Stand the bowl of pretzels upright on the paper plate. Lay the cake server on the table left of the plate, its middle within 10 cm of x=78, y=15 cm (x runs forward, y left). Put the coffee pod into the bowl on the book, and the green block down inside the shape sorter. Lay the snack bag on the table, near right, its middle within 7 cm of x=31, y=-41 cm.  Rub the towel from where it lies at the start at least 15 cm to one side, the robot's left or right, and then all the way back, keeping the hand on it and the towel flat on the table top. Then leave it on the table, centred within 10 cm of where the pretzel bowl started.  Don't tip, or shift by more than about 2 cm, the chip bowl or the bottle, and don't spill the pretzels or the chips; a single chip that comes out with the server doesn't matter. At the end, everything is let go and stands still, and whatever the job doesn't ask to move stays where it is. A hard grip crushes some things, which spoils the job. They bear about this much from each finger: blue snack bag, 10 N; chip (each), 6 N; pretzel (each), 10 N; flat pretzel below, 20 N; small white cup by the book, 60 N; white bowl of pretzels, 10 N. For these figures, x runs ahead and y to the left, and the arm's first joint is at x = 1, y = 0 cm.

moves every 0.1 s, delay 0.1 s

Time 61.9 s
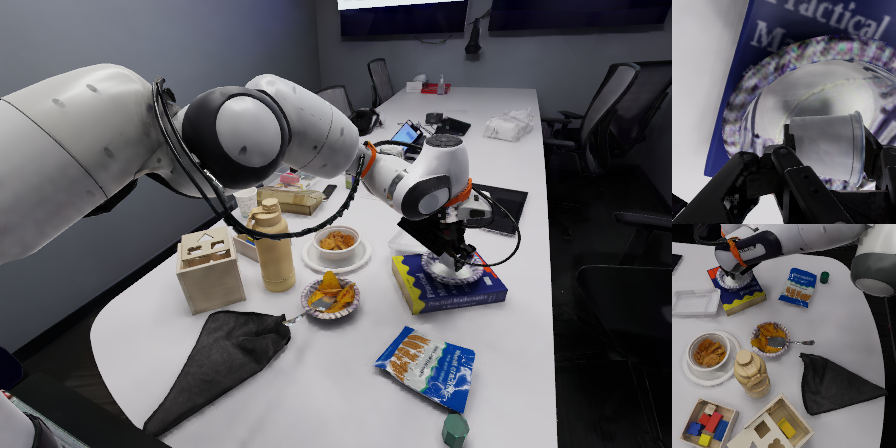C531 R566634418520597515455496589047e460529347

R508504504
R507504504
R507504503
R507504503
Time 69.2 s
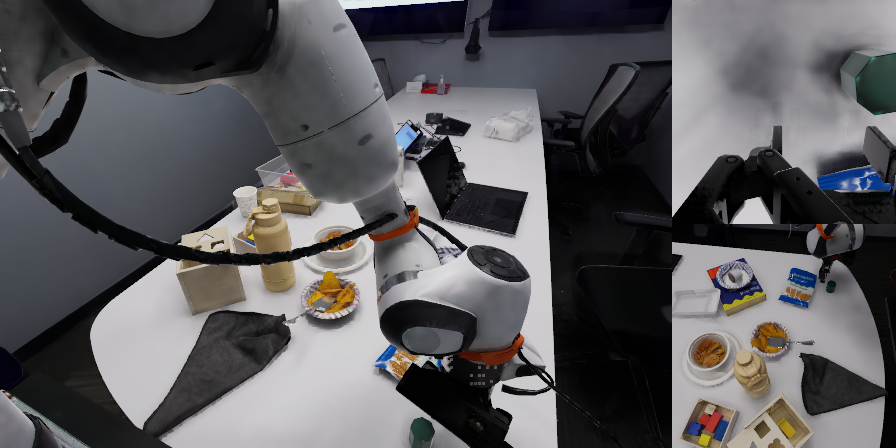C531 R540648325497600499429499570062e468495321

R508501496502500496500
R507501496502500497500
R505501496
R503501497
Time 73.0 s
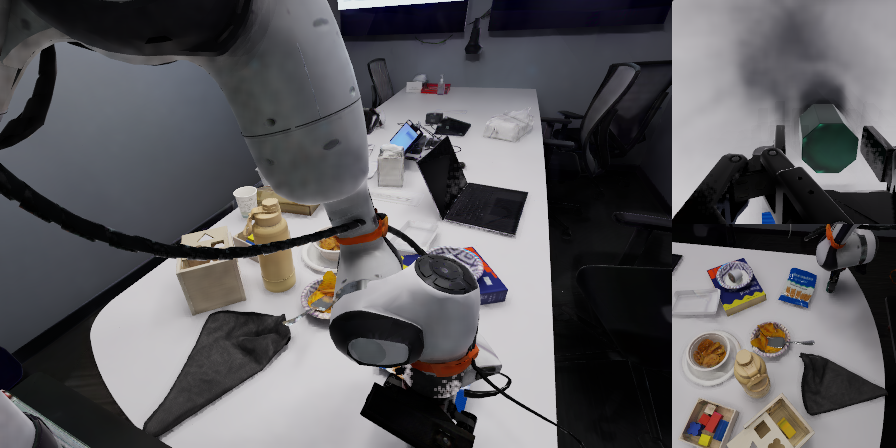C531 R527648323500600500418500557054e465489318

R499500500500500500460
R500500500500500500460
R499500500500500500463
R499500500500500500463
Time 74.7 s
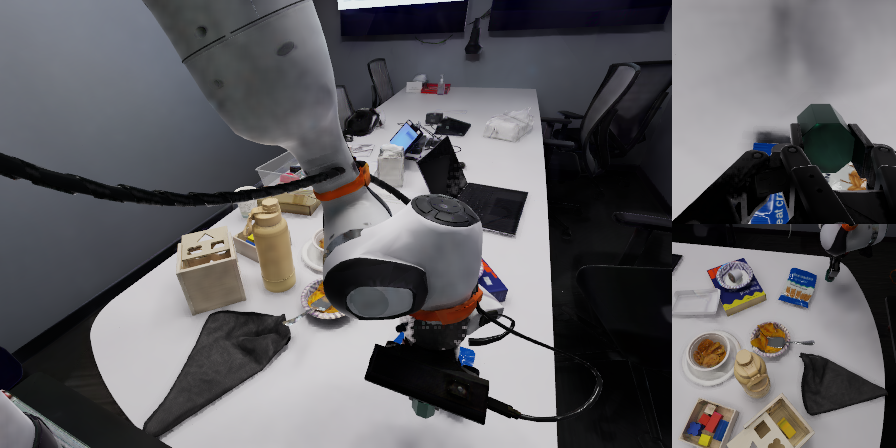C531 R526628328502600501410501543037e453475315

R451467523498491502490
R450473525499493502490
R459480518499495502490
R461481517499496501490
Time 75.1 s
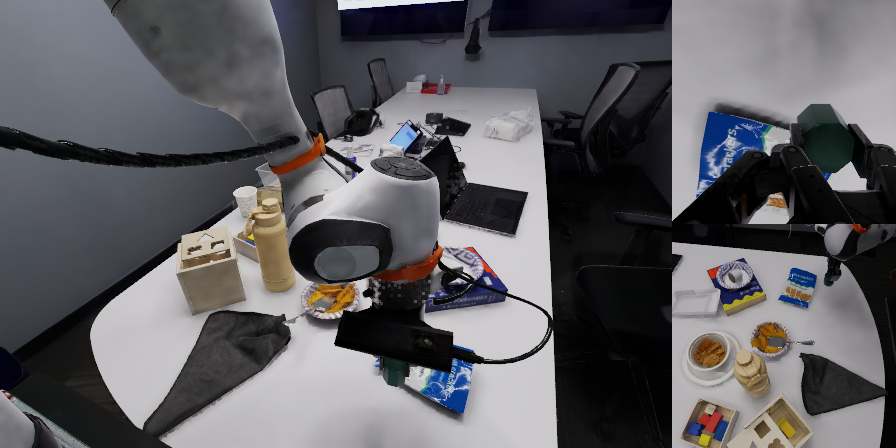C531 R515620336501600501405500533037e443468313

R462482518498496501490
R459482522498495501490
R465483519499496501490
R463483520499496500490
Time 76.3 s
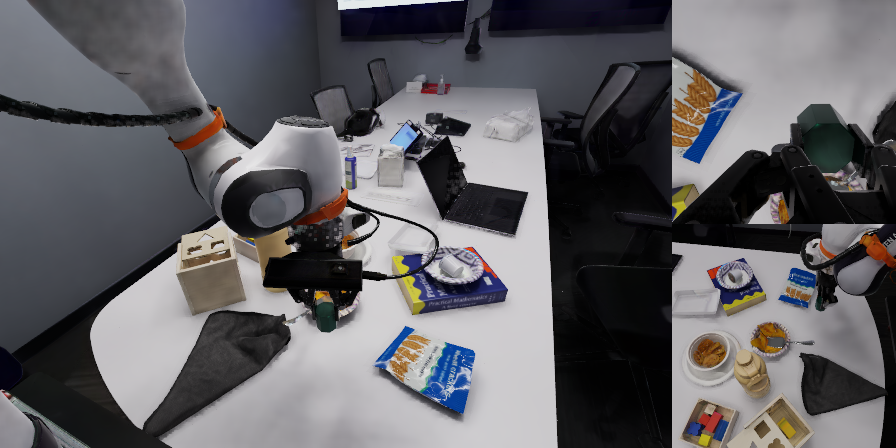C531 R487612359501600501401500513037e428461310

R462484519499496501490
R459483522498496501490
R465485518498497500490
R464485519498497500490
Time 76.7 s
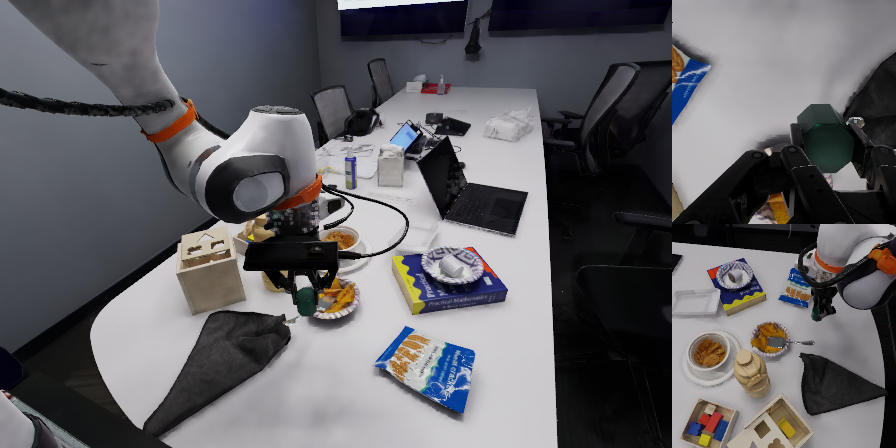C531 R478609366500600502400500506037e424459309

R463486519498496500490
R460486521498495501490
R466488516498496501490
R466489517498496500490
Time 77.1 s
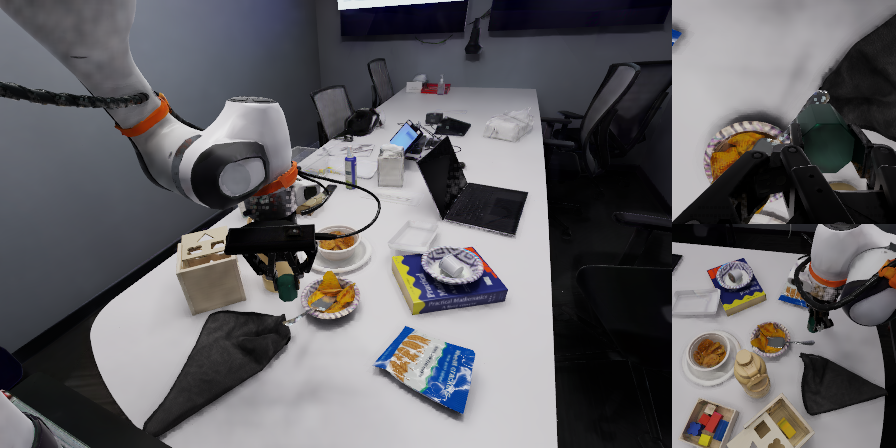C531 R468607374500600502400500499037e421458309

R466489519498496500490
R462489523498496500490
R468490519498497500490
R468491520498497500490
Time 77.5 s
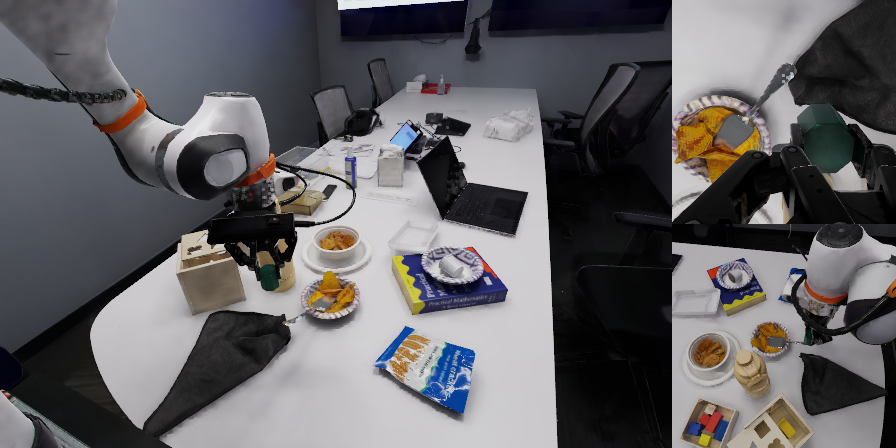C531 R458606381500600502400500493037e418458310

R468492521497496500490
R465493525497495499490
R471494521497496499490
R470497522497496499490
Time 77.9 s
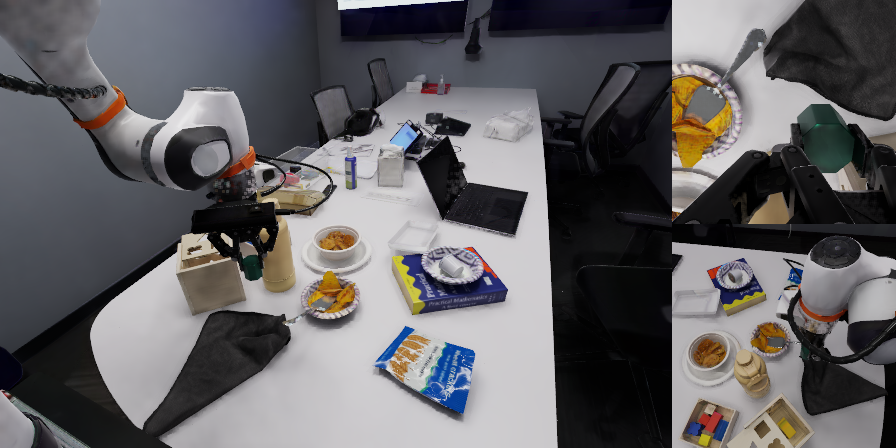C531 R448605388499600503401500486037e416458311

R470500523497496499490
R467501527497496499490
R472502523496497499490
R471502524496497499490
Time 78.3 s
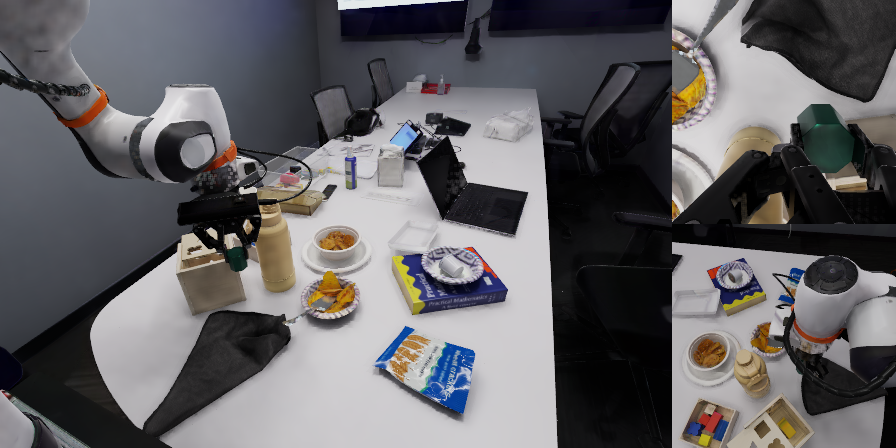C531 R438604395499600503402500479037e414459313

R470502525496496499490
R467502528497495499490
R473502523497497499490
R472503524497496499490
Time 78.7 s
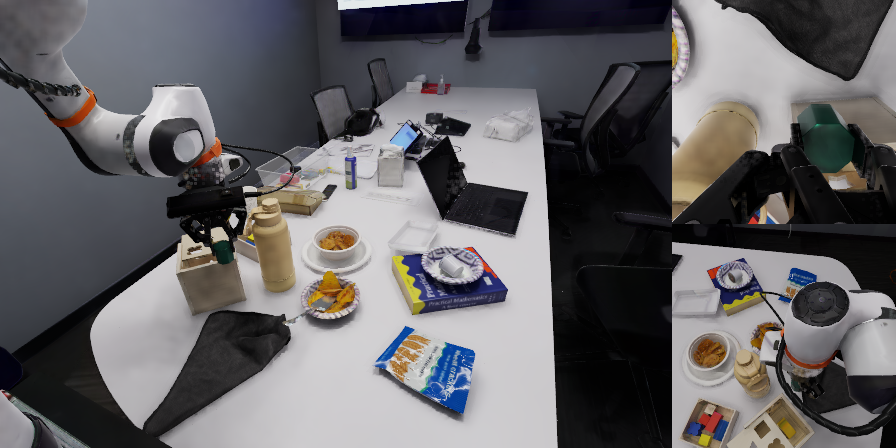C531 R428605403499600503404500473037e413460318

R474503523496497498490
R474503523496497498490
R476502521496497498490
R482502516497498498490
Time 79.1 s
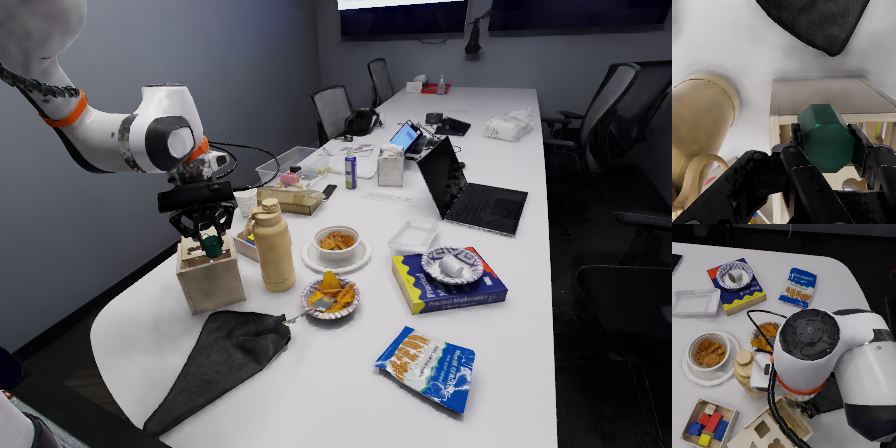C531 R419605411498600503406499467037e412462322

R486502513497499498490
R490502510497500498490
R491501508497500498490
R492501507497500498490
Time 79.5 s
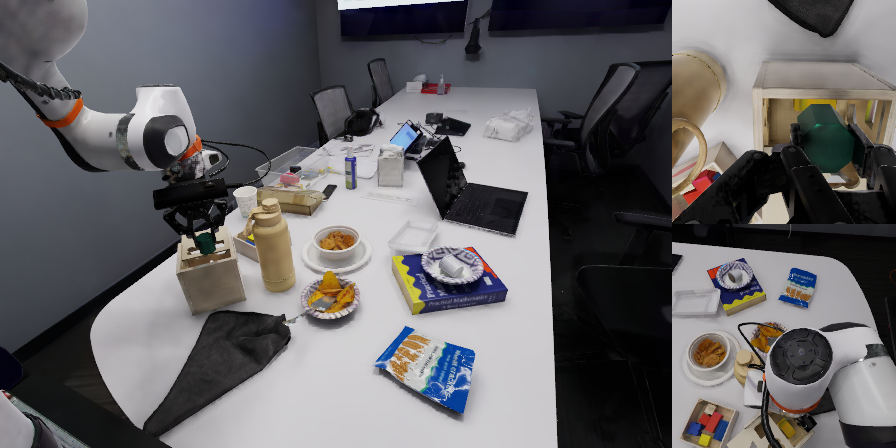C531 R415606414498600503407499464037e411464325

R493500506497501497490
R493500506496501497490
R493500505496501497490
R494501505497501498490
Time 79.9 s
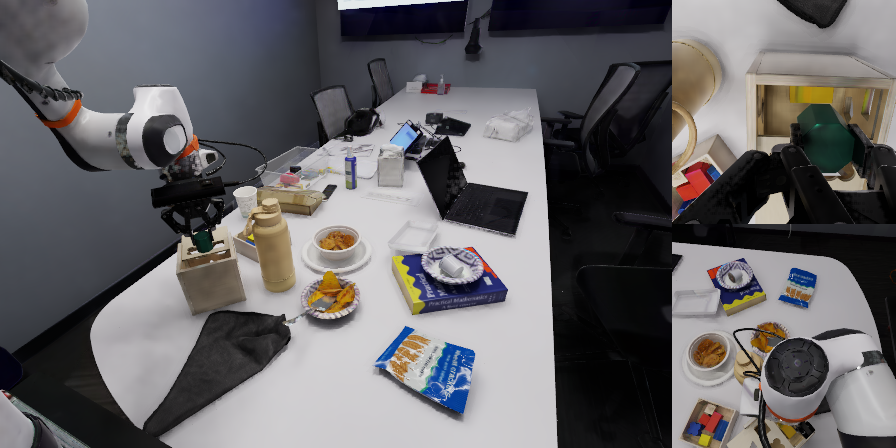C531 R412606416498600503407499462037e411464326

R496501503497501498490
R499501501497502498490
R500500499497502498490
R500500499497502497490
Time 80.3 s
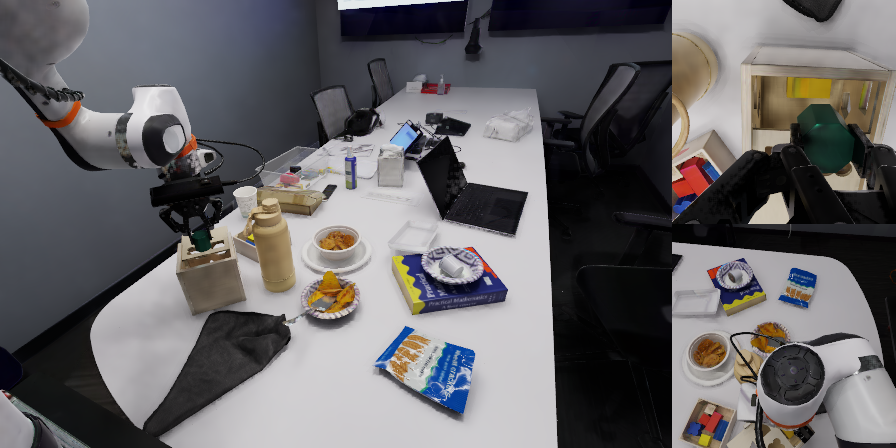C531 R411606418498600503408499462037e411465327

R500499498497502497490
R500499498497502497490
R501499499498502498490
hold
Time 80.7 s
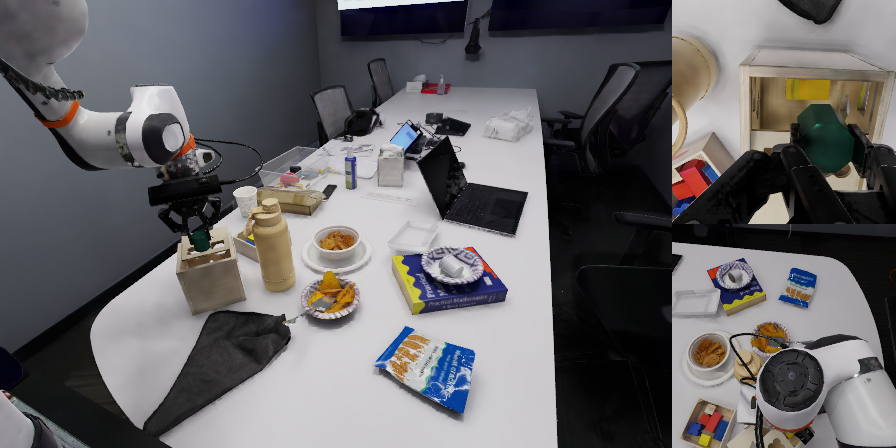C531 R410606417499600501407500462037e410465328

R503501500
R502501500
hold
hold
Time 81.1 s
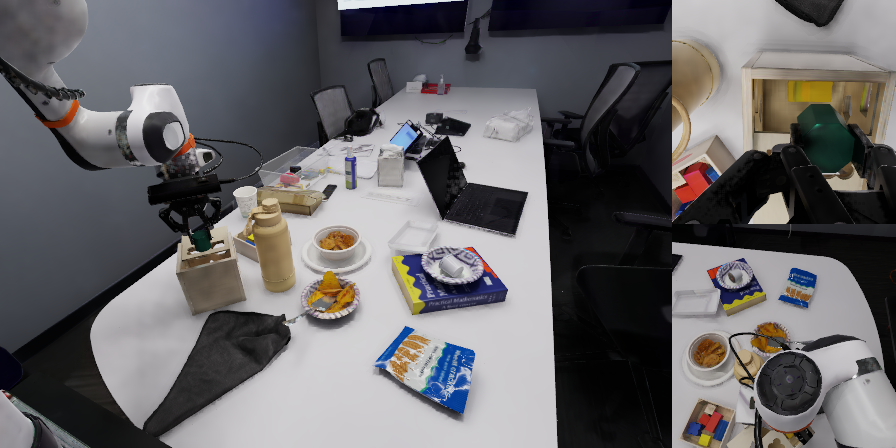C531 R411606417500600500407500463037e410465328

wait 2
R501508498500501500490
R501517496500502500490
R501525496
R500529498
R500531499
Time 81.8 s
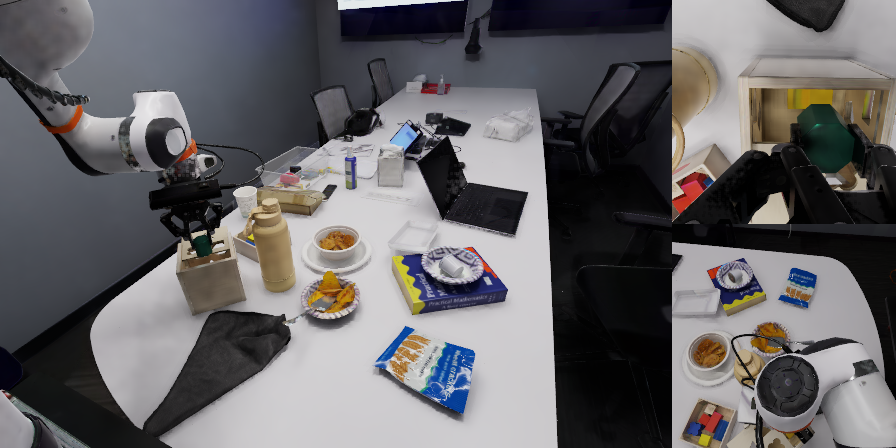C531 R412611416500600498406500465037e410467331

R500530501
R500530502
R500529503
R499529504
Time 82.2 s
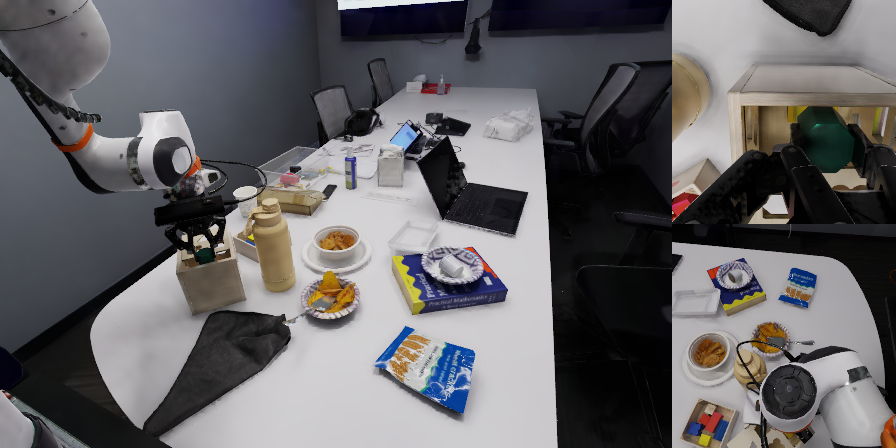C531 R412619415500600498406500465037e411470336

R499528505
R499524506
R499521506
R500518506
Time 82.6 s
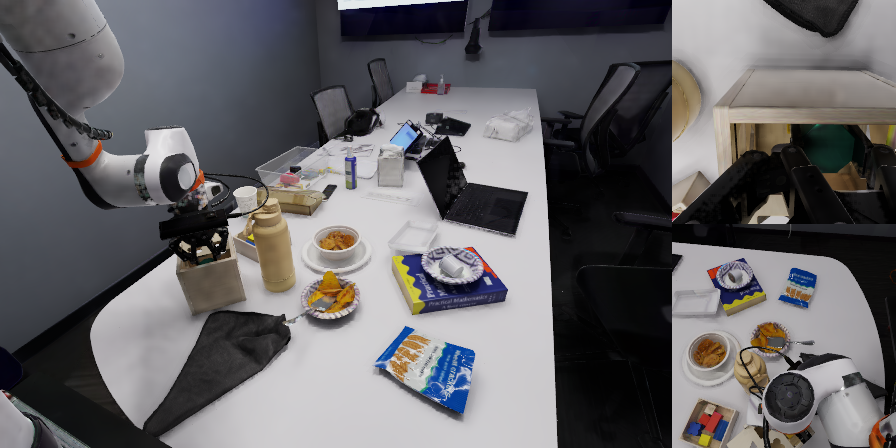C531 R411626415500600498406499465037e411474341

R500515506
R500513506
R500509505
R500508504
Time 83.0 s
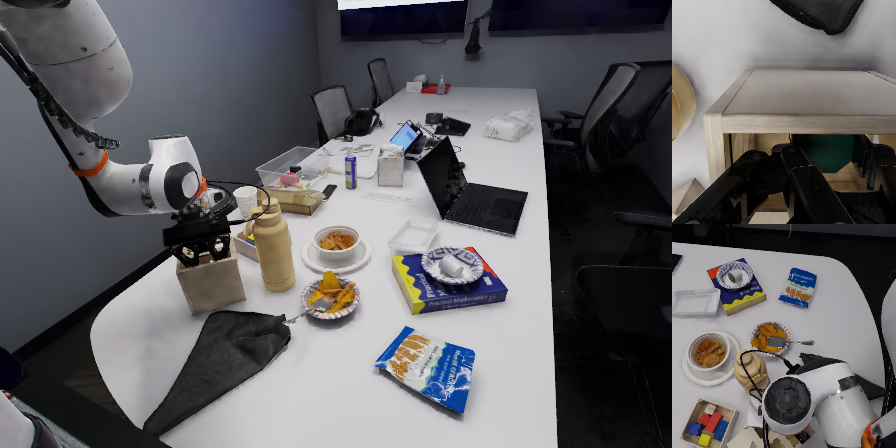C531 R411631416500600498406499465037e412477344

R500508504
R500509503
R500508503
R500506503
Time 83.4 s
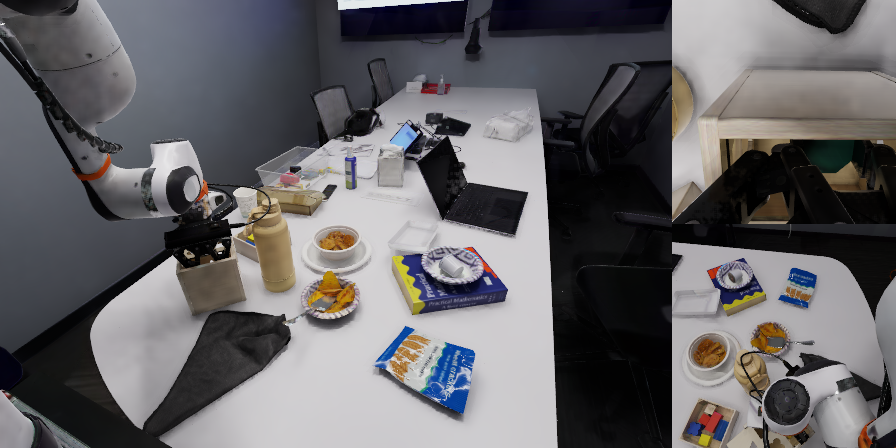C531 R411633416500600498406500465037e412479345

R500503503
R500501503502500500514
R500500503502500500508
R500501502502500500508
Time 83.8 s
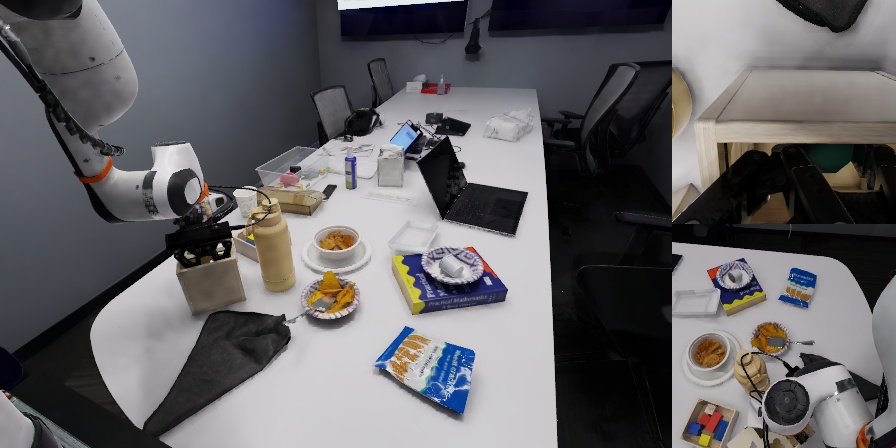C531 R411634416500600499406500465040e412479346

hold
hold
R500501498
R500500498
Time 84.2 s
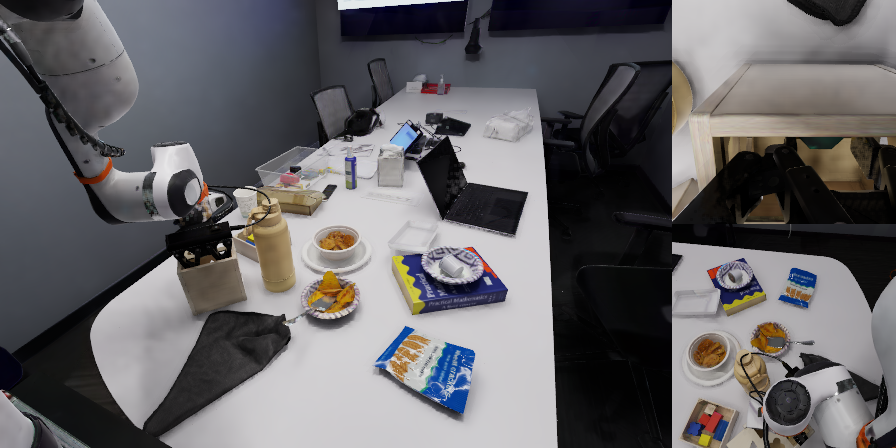C531 R411634417500600500406500465045e412480346

R500500498
R500500498
R500500498
R500499498
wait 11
R500485499
R500472498
R500458497
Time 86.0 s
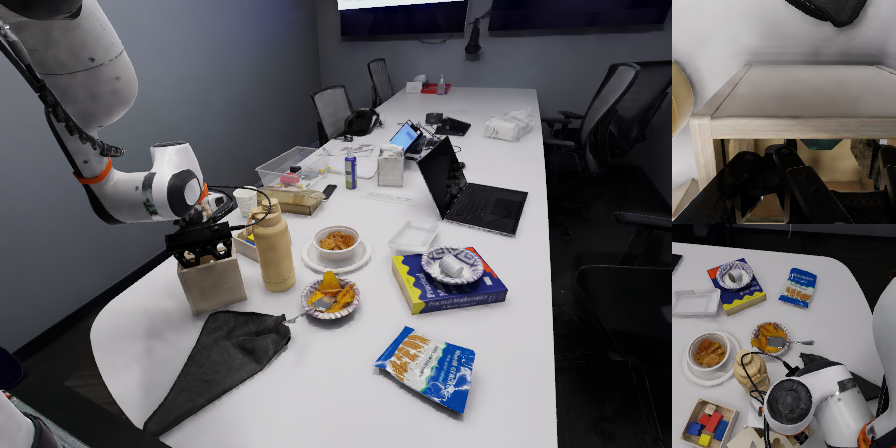C531 R411633417500600501406501465045e411479345

R500448494
R500442492
R499439491
R510447482497506502500
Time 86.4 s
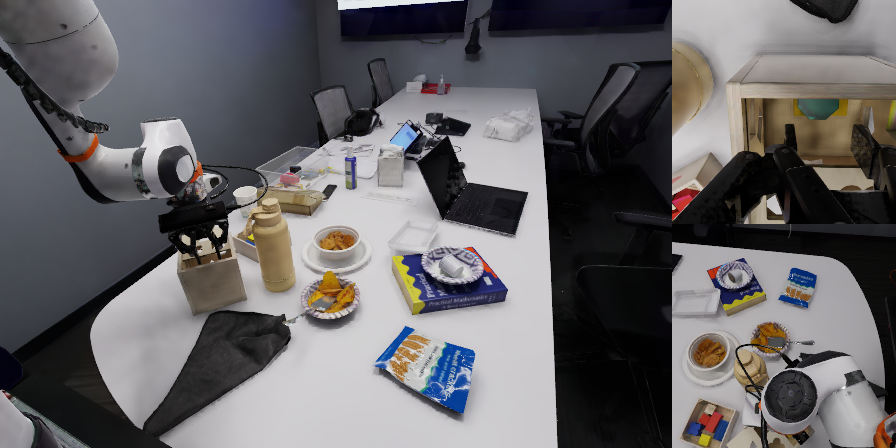C531 R412619418502600502407502465045e411471337

R521455473496512503500
R531474465495516503511
R536488462495518503511
R535498462495518503507
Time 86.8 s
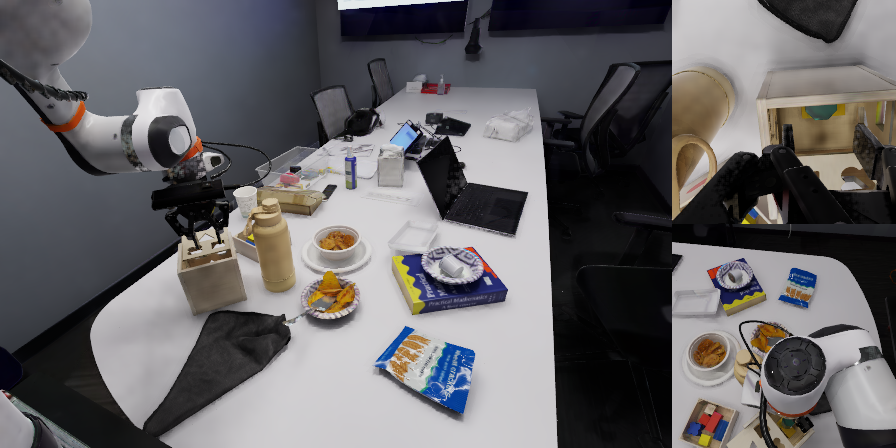C531 R419607412502600500403501474052e411464326

R534503464495519503500
R534505467495519503500
R533504470495519502500
R534505472496519502500
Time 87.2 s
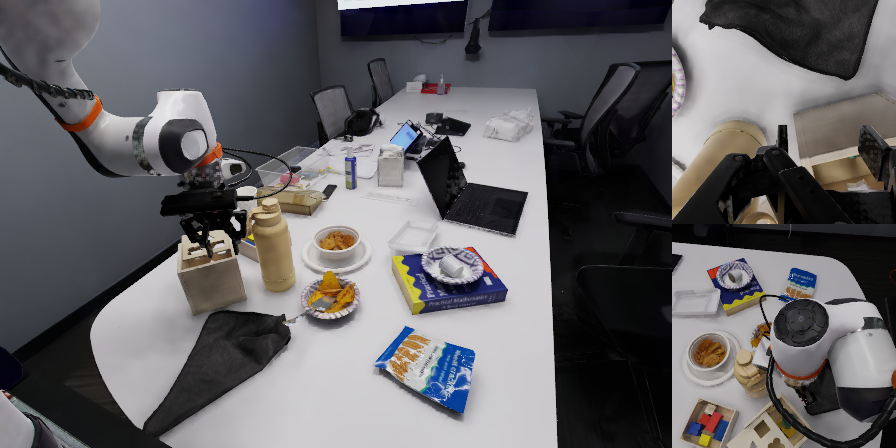C531 R432608401500600495400500494055e414462322

R534506473496519503500
R533506475496518503500
R535509477496519503500
R536511479496519503500
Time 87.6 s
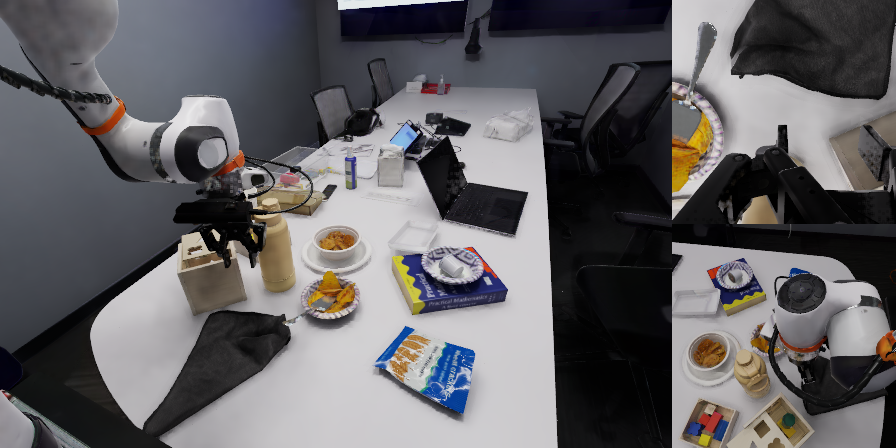C531 R442610394499600492401500510055e417462321

R535513481496519503500
R537518484496519503500
R538522486495519503500
R538524489495518503500
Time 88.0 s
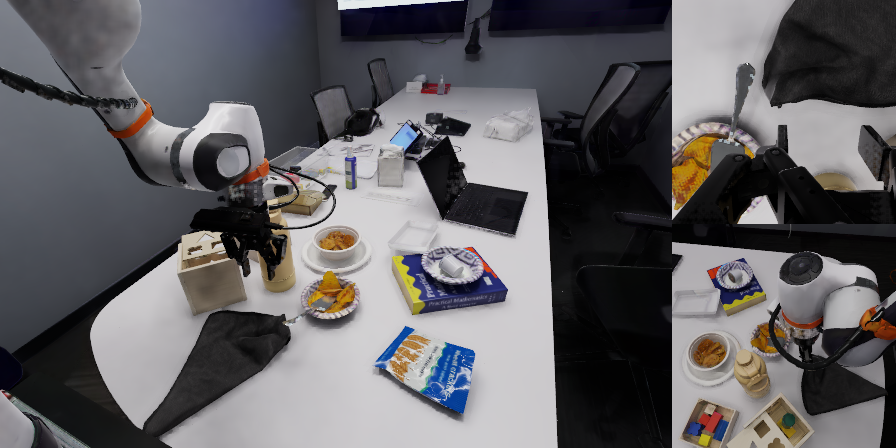C531 R453613387497599490404500528055e420463321

R539528493496519503500
R539531496496520503500
R535530499496518503500
R529537502497513502500
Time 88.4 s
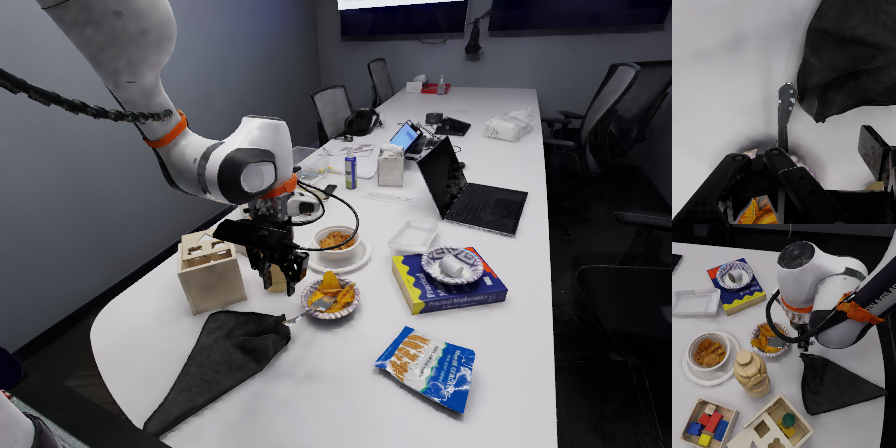C531 R464619382494599487411500546055e425466326

R521541504498508502500
R515539506499505502500
R510538508499503502500
R507534510
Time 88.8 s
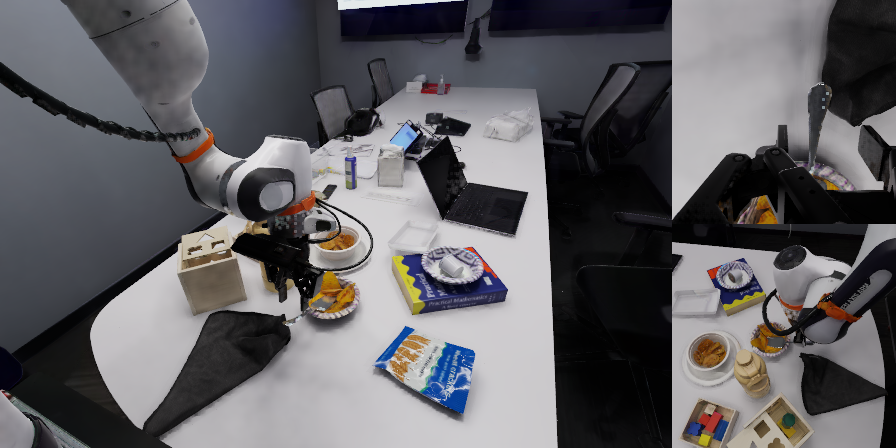C531 R469628380493599485415502553055e429472332

R505530511
R504526511
R503523510
R503520509
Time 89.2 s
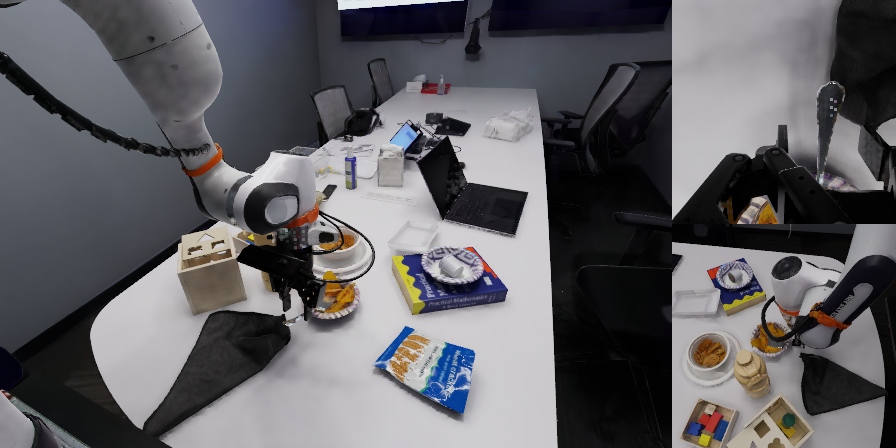C531 R470635380493598484415503553055e431476337

R502519509502501502500
R502518509502501502500
R502519509502501502500
R502517508502501503500
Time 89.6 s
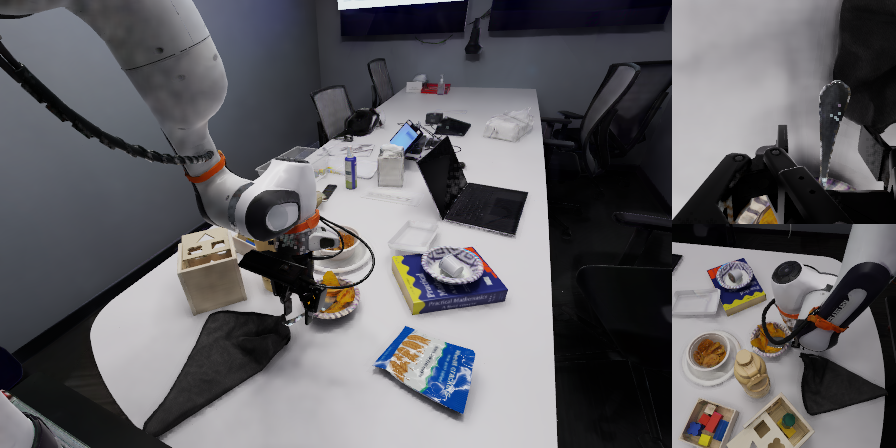C531 R470637380493598484416503554055e432478339

R502514508502500503500
R502512508
R502510508
R502509508
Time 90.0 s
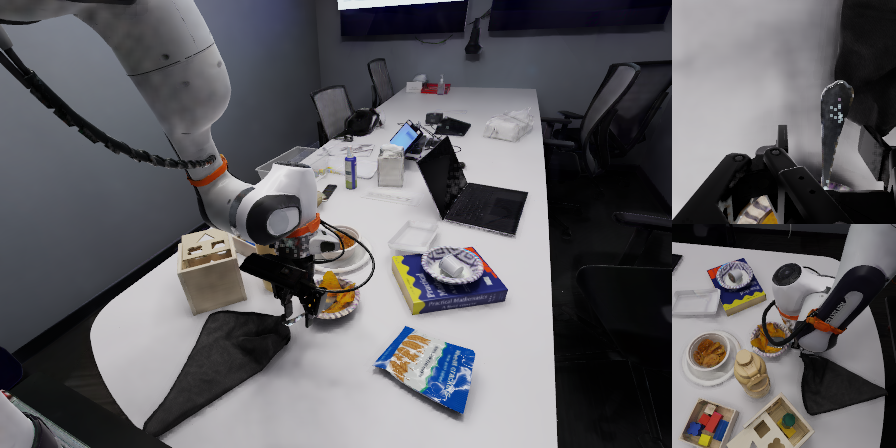C531 R470639380493598484416503554055e433480340

R502509508
R502508507
R502506504
R501504502
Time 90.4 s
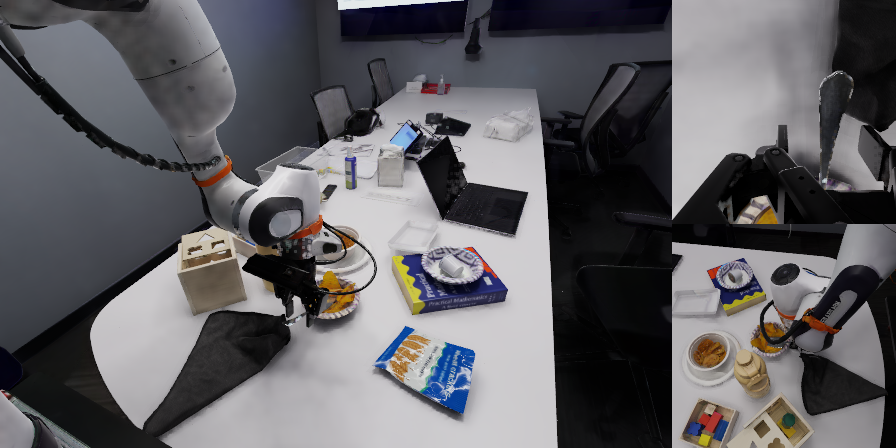C531 R471640382491599486416500554055e435481340

hold
hold
R499498500
R499498499
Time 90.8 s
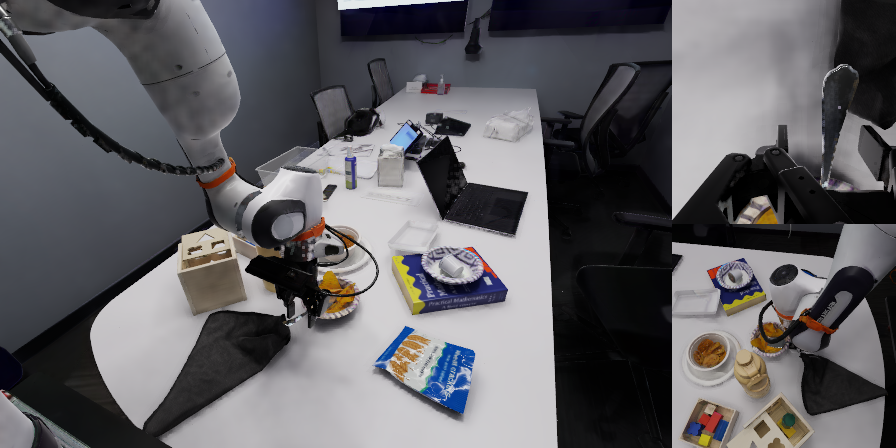C531 R471641382490599486416499554055e435482341

R499498499
R499498499
R499498499
R499498499
R499498499
R499498499
R499498499
R499498499
R499498499
R499498499
R499498499
R499498498
R499499498
R499499498
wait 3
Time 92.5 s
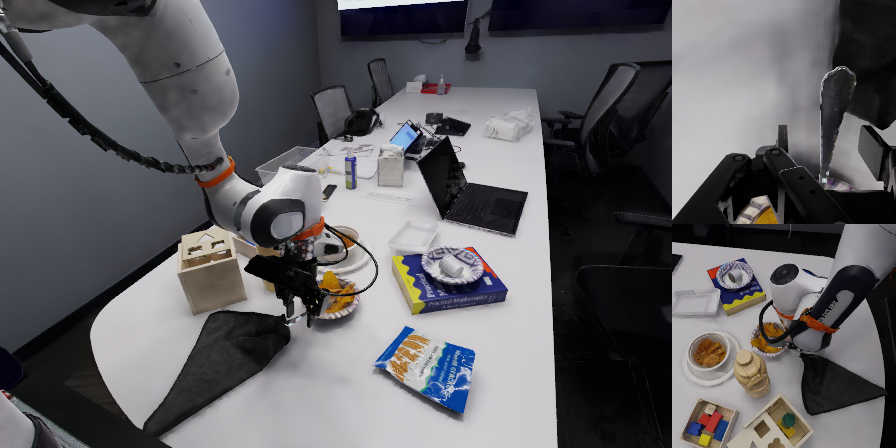C531 R471641382490599486416499554055e435482341

hold
R500500500499500500460
R500500500499501500460
R501500500499501500460
R501500500499501500460
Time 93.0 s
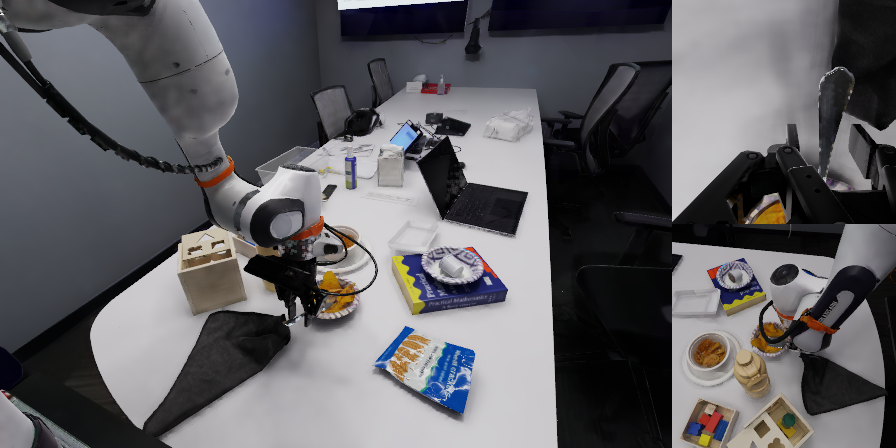C531 R471641382490599486416499554038e435481341

R501500500499501500467
R501500501500501500477
R501500501500501499486
R501500501500500499487
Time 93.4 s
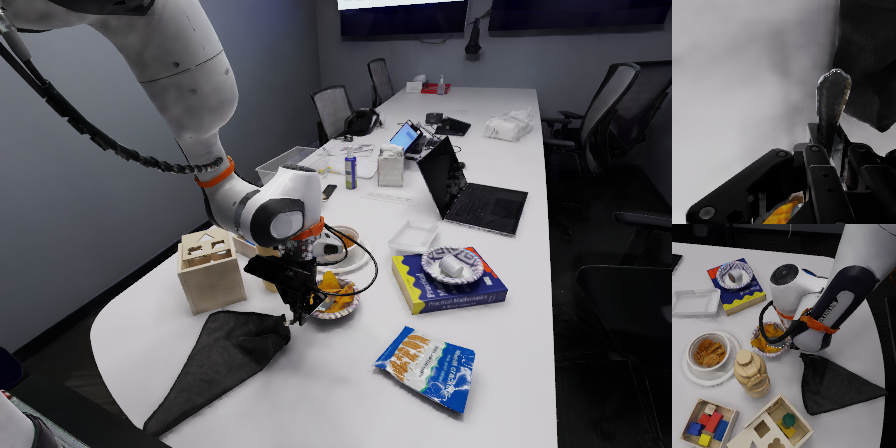C531 R471641382490598485416500554013e435481341

R501500501500500500487
R501500501500500500487
hold
hold
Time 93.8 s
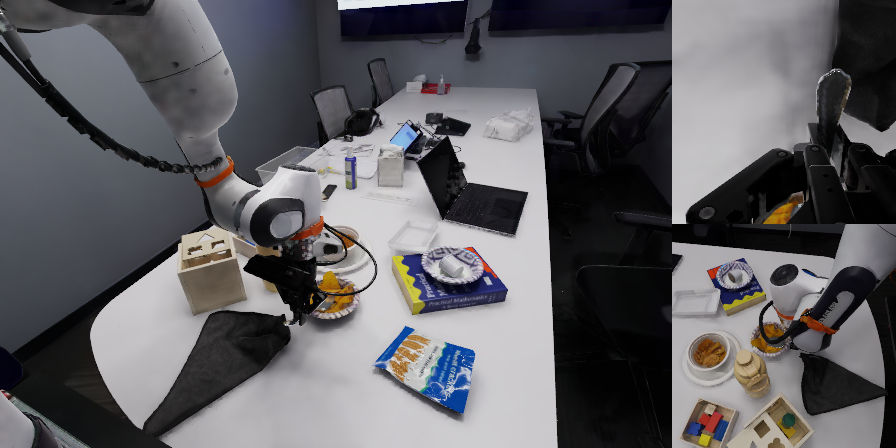C531 R471641382490598485416500554013e435481341

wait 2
R498493498495500503490
R496484495491499506490
R494477492489499507490
R492474489488499507490
R491474485488499506490
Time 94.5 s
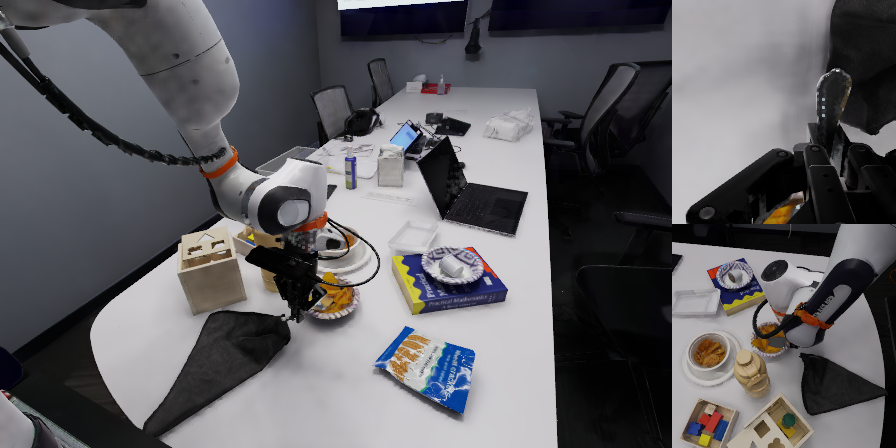C531 R469637380484596477416499554013e434480340

R489475483489499505490
R489474481491499504490
R488472480493499503490
R488466480495499502490
